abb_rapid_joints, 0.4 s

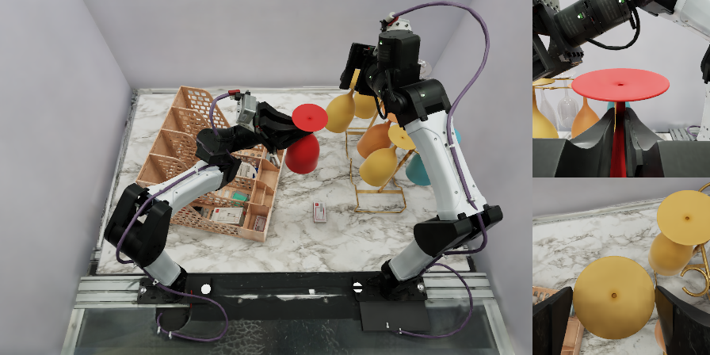R joints 20 93 116 -48 16 17, 427 -191 398, 90 4 -44, -4 -99 -17, 76. L joints -35 92 60 75 47 -35, 271 -44 407, 0 -89 46, -100 0 1, 10. Camera -167 46 973, 48 0 -88, -1 -100 0
T_ROB_R: MoveAbsJ [19.7,93.3,115.6,-48.5,16.1,17.5], vmax, fine, tool0;
T_ROB_R: g_MoveTo 75.8;
T_ROB_L: MoveAbsJ [-34.6,92.2,60.2,75.3,46.8,-35.0], vmax, fine, tool0;
T_ROB_L: g_MoveTo 10.1;

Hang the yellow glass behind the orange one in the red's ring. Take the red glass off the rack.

T_ROB_R: MoveAbsJ [12.5,95.0,118.2,-50.3,9.3,15.7], vmax, fine, tool0;
T_ROB_R: g_MoveTo 35.2;
T_ROB_L: g_MoveTo 0.0;
